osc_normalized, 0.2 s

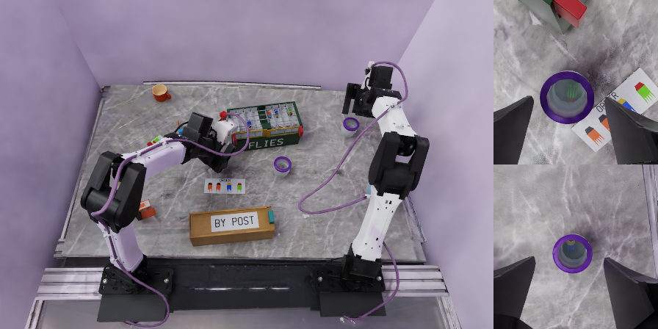R 549 -405 121, 64 -10 -76, -18 -98 -1, 80. L 388 89 72, 45 -46 -77, -71 -71 0, 81. Camera -164 16 965, 51 -3 -86, -1 -100 2

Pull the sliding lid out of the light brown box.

[0.000, 0.000, 0.000, 0.000, 0.000, 0.000, -0.83, 0.007, -0.003, 0.088, -0.003, -0.004, 0.000, -0.85]
